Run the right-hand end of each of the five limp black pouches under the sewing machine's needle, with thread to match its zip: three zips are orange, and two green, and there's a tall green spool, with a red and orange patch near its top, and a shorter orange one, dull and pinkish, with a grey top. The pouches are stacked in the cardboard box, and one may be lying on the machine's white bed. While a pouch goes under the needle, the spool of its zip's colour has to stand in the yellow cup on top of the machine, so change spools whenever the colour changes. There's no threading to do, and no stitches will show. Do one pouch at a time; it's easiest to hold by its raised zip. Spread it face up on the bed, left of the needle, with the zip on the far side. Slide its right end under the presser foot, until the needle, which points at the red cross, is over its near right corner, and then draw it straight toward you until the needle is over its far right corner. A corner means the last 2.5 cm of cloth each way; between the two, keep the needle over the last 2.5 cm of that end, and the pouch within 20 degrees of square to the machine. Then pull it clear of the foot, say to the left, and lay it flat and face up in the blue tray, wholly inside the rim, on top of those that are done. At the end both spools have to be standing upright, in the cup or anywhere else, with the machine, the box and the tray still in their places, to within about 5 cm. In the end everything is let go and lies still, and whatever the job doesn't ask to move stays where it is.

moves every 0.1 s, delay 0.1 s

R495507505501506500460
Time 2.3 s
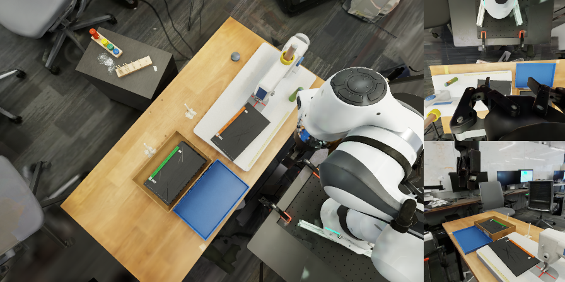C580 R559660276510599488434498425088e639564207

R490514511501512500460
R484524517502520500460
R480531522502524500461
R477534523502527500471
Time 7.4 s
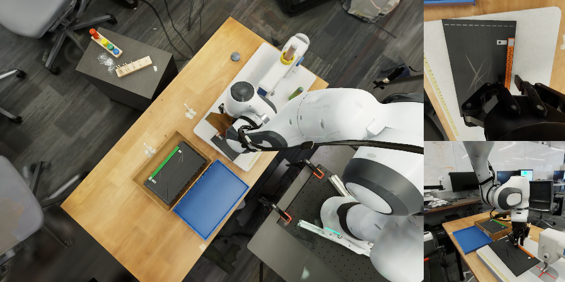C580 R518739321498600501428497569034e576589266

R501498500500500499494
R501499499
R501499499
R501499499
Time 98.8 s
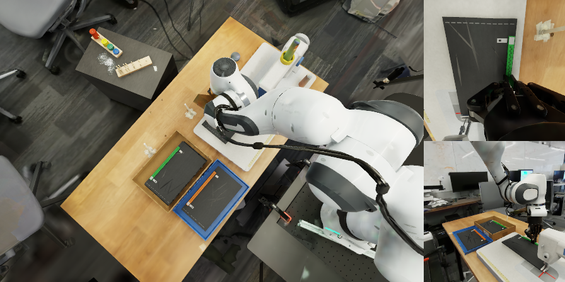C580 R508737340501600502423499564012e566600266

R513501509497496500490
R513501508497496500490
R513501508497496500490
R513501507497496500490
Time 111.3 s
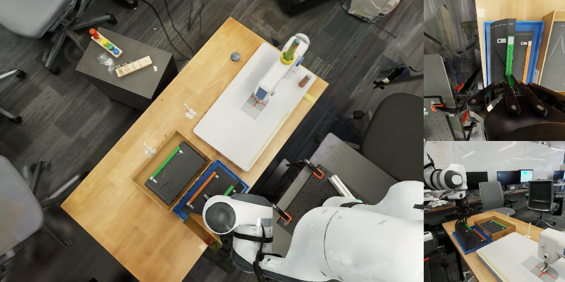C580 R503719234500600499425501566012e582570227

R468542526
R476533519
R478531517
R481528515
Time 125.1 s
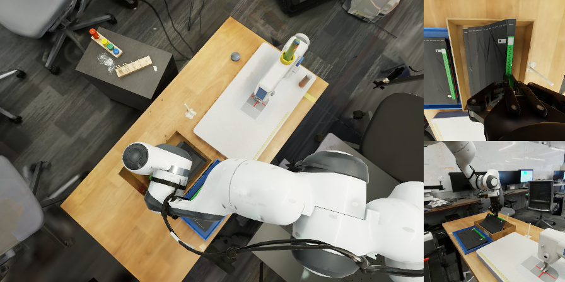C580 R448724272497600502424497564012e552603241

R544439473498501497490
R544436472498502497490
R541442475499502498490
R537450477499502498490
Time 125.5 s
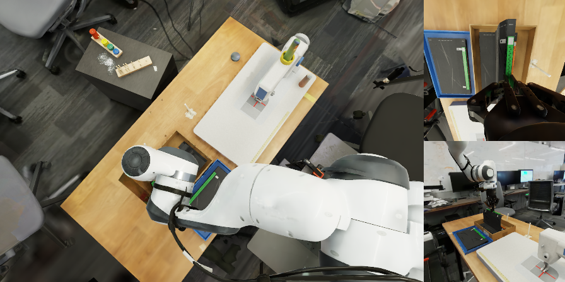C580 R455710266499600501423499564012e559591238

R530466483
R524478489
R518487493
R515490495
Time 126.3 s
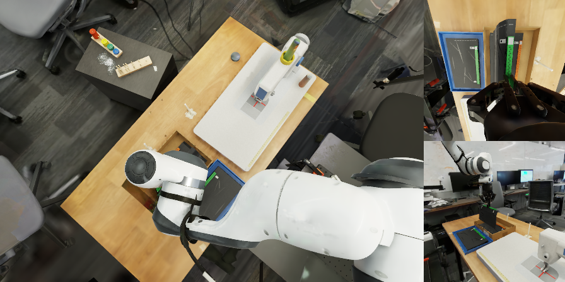C580 R462701262500600500424500565012e566583235

R505494498
R502498499
hold
R498503501
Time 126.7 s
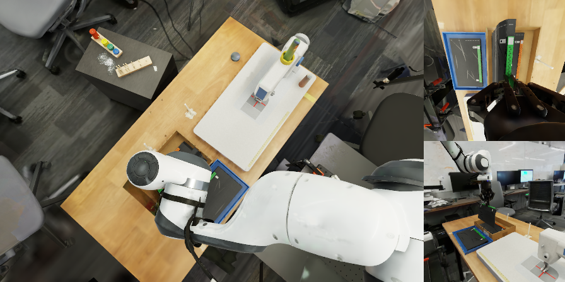C580 R464699261501600500424501565012e568581235

R498503501
R497502501
R497502501
R497502500
R497502500
R497502500
R497502501
R497502501
R496501501
R496500501
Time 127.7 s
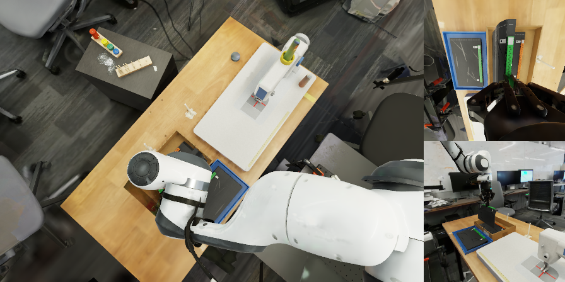C580 R464699261501600500424501565012e568581235

R496500501
R497500501
hold
hold
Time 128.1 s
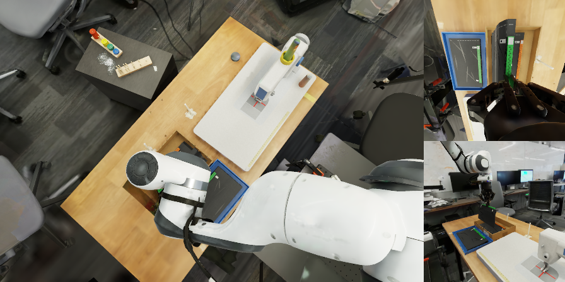C580 R463699261501600500424501565012e567581235

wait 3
R511500504
R521500508
R535500512
R546498514
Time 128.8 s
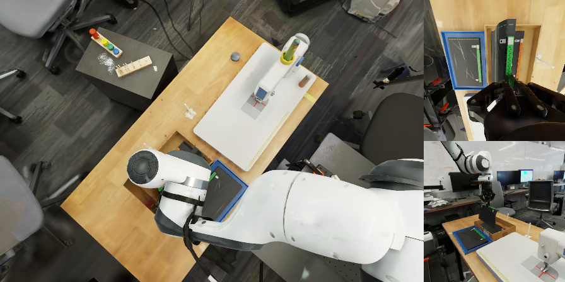C580 R465700263501600500425501566012e568581235

R552496515499497502490
R556493515499497502490
R558493514499496502490
R558493513499496502490
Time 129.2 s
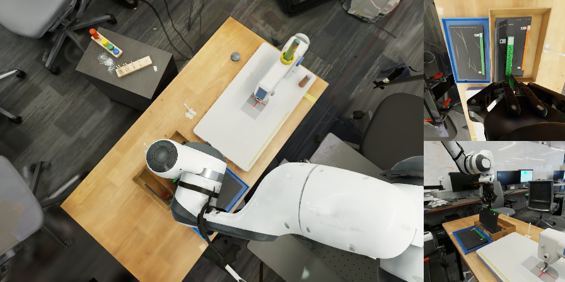C580 R476701269503600500425502566012e573577236

R557493511500496503490
R557493511500497503490
R557494511500497503490
R557494511500497503490
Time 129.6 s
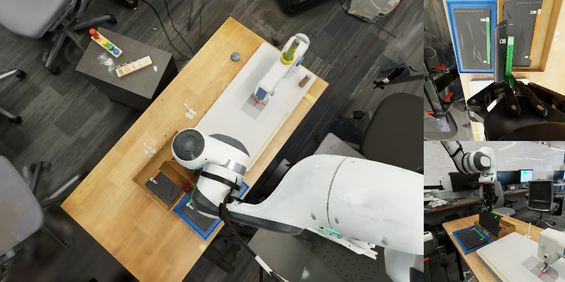C580 R490701274503600499424502565012e581572236

R556494512500496503490
R555493511500496503490
R555493511500496503490
R554493511500496503490
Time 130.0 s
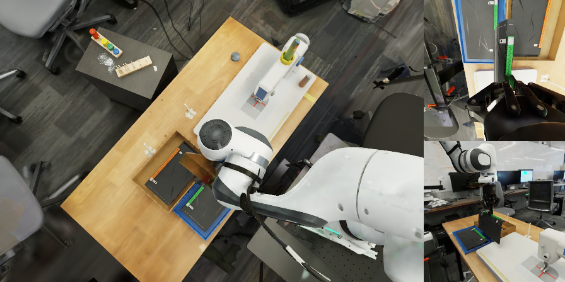C580 R504701279503600499424503565012e589568236

R554494511500496503490
R553494512501496503490
R553494512501496503490
R553493512501496503490
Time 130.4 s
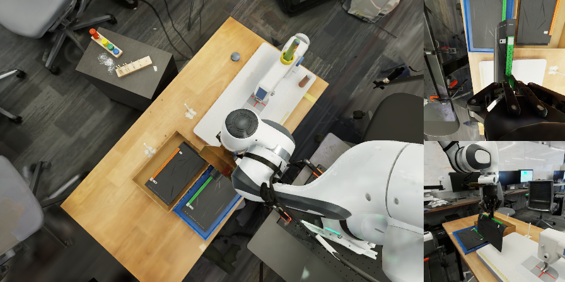C580 R516701284503600498424503564012e596565236

R553493512501496503490
R553493512502496503490
R552495514502495503490
R551497515502495502490
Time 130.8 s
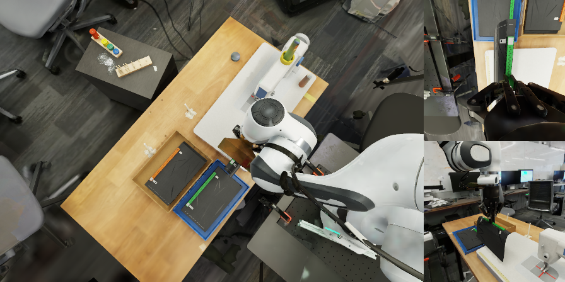C580 R531701289502600497423503564012e604563235

R543506519503495502490
R535514523503495502490
R517523523503496502490
R503530524502496501490
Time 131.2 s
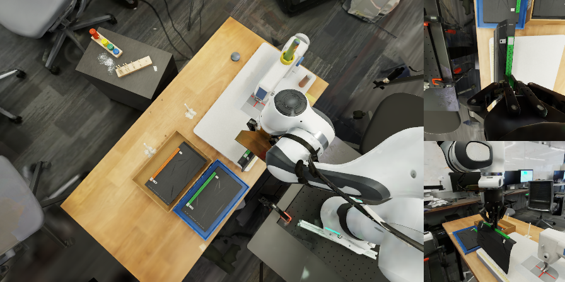C580 R542703295501600497423503564012e609562235

R488536523502496501490
R479539523501497500490
R474540525501497500490
R470540524501497500490
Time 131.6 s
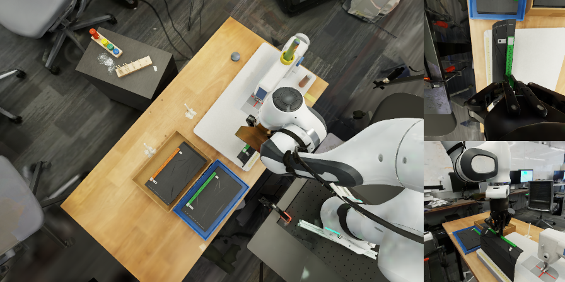C580 R542712301500600498423501563012e599566241

R469540524501496500490
R470540525501497500490
R470540526501497501490
R471539527500497501490
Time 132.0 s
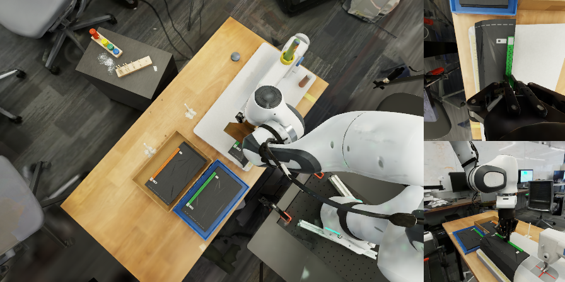C580 R534723308501600499422501563012e586573248

R469536528500497501490
R467533529500497501490
R464528531500497501490
R462524531500497501490
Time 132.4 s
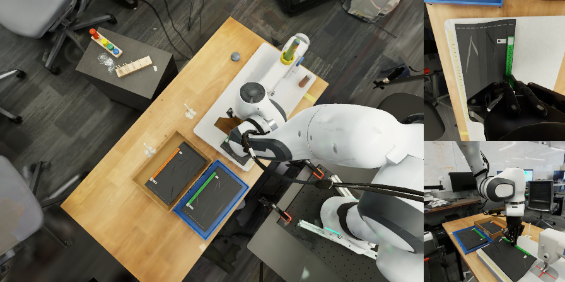C580 R526732316501600499422501563012e576582255

R462517532499498501490
R462512531498498501490
R463507531497498501490
R465505530497498501490
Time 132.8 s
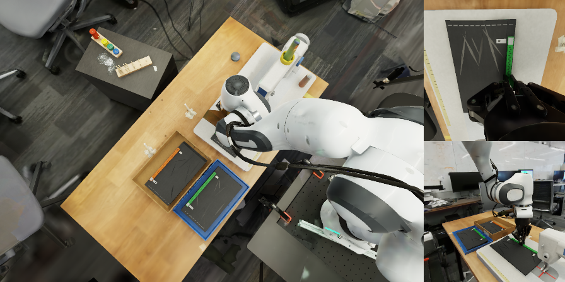C580 R517736324500600501422500562012e570590259

R474504521497498500490
R483505520497498500490
R490505519
R495504514
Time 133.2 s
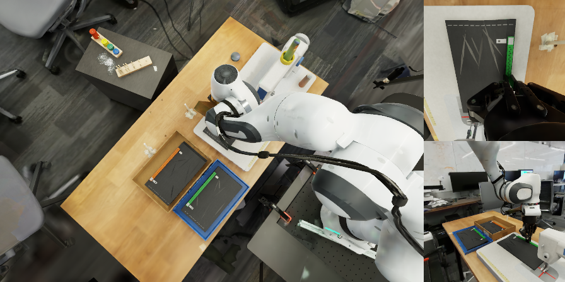C580 R508737333500600501421500562012e567596263

R501503513
R505503511
R507502509498498500490
R506502506498498500490
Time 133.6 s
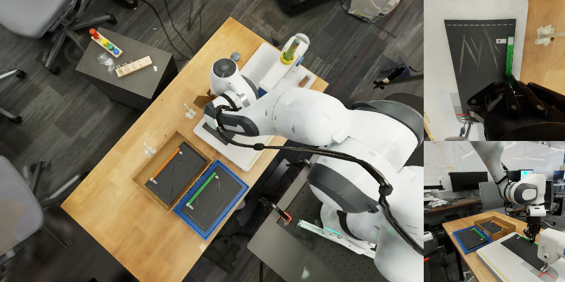C580 R508737338500600501422500562012e566599265

R506501504498498500490
R506501503497498500490
R507501504497497500490
R508501505497497500490
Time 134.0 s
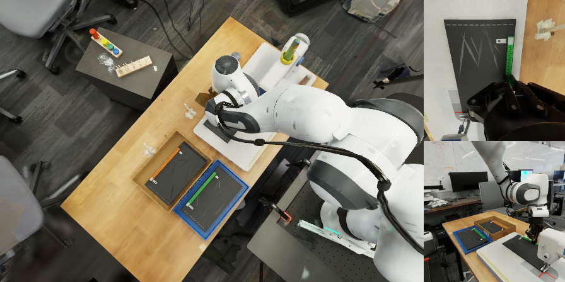C580 R509737341500600501422499563012e567600267

R507501504498497500490
R505501501498498500490
R503502498498498500490
R502502497498498500490
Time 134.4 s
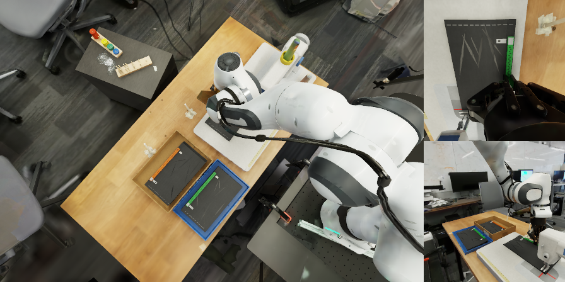C580 R511737343500600501422500562012e567600268

R502502497498498500490
R502501497498498500490
R501501497498498500490
R501500498
hold
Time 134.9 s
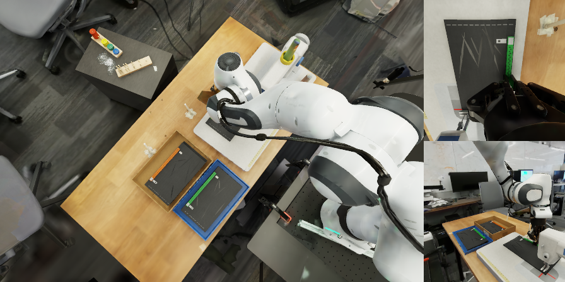C580 R511738342500600500421500561012e568600268

hold
hold
hold
hold
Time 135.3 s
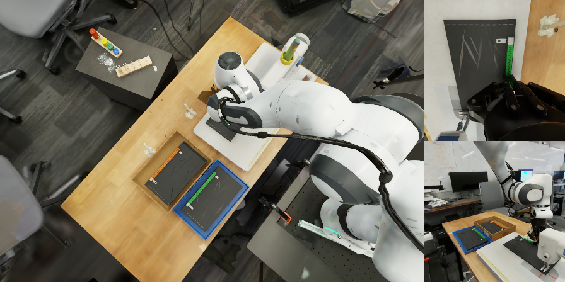C580 R511738342500600499421501561012e568600269

R508497493
R517494488
R527494480
R535494474
R539493471
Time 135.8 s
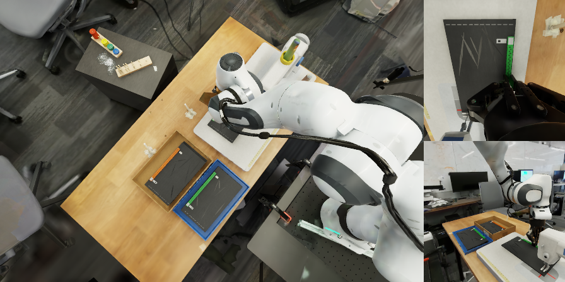C580 R513738340501600498421502561012e569599268

R540493470
R532493476
R528493478
R525494481
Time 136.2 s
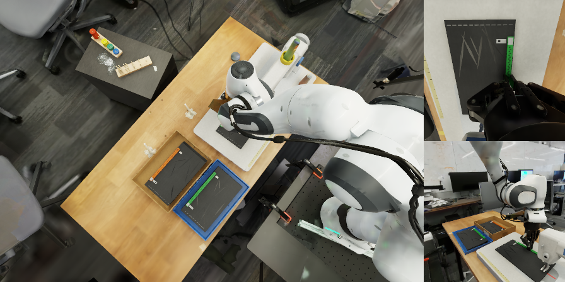C580 R523739333502600497420503560012e572593266

R523494483502501502490
R521494485502501502490
R516494488502501502490
R514495490502501503490
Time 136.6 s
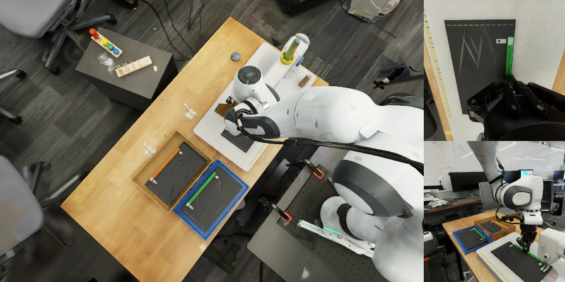C580 R528739329502600497420504560012e574590264

R512495491502501503490
R512496491502501503490
R513496490502501502490
R513496490502501502490
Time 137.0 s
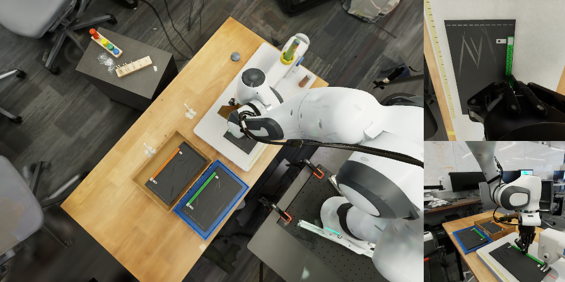C580 R530739328502600497420503560012e575589264

R511496490
R509496492502501502490
R507496494502501502490
R506496495502501502490
